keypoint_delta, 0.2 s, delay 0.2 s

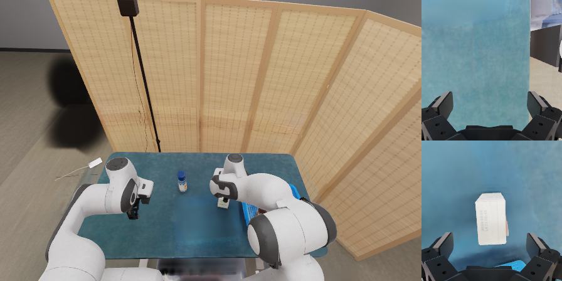R 128 1012 549, -2 100 -1, 25 2 97, 85. L -293 857 391, 0 100 0, -4 0 -100, 85. Camera 1155, 3 72 69, 100 -3 0

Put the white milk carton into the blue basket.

R488521503512501505499499499 L500500500
